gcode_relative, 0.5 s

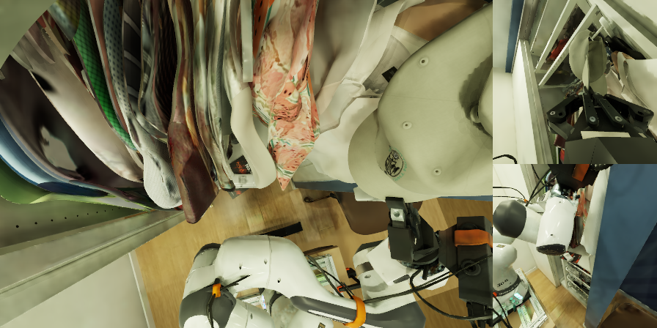R 391 -185 687, 67 43 61, 71 -61 -36, 6. Camera 471 19 1017, 9 -2 -100, -27 -96 0

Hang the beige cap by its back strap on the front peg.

G91 G1 X-3.0 Y-1.2 Z3.9 A0.5 B0.2 C0.1 S0.2
